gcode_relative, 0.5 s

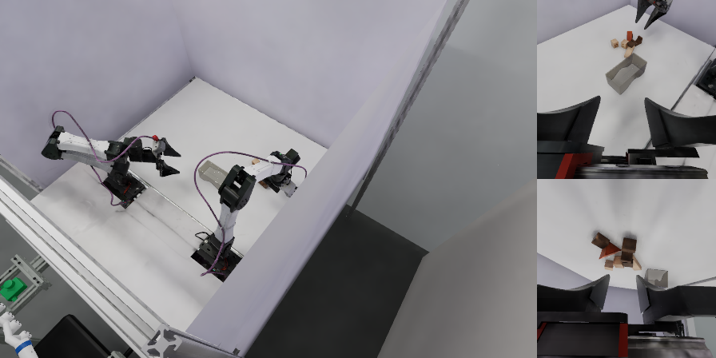R 394 -258 92, 12 29 -95, -99 1 -12, 54. L 180 89 156, 65 -71 -26, -73 -68 1, 90. Camera -210 -711 1301, 42 31 -85, 59 -81 0

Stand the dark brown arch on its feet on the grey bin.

T1 G91 G1 X2.6 Y-0.8 Z-20.4 A0.0 B0.7 C-0.5 S54.5
T2 G91 G1 X0.0 Y0.0 Z0.0 A0.0 B0.0 C0.0 S90.8
